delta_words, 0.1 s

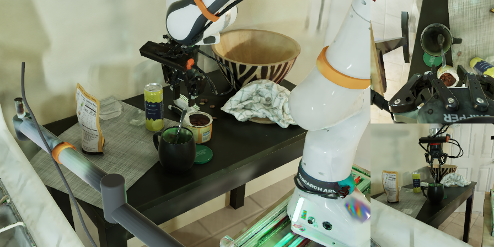R -2 659 1145, 0 100 0, -76 -1 65, 50. Camera 855, 0 54 84, 100 0 0

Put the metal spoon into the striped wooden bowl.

R down 34 near 1 tipaway 0 close 1
